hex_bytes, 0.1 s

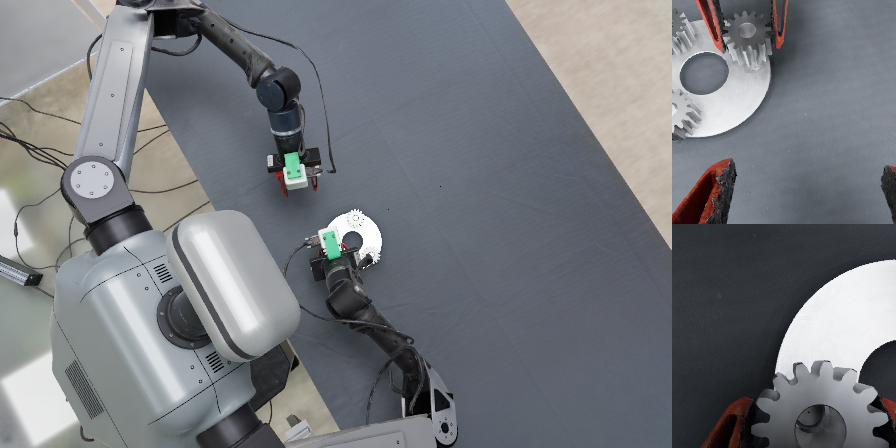R -4 1183 65, -13 86 49, 97 0 26, 42. L -73 1093 195, 12 71 -69, -99 1 -17, 56. Camera 1231, 0 99 11, 100 0 0

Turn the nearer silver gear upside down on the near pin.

7FD7FA80B800800800FFF800800800800800800555
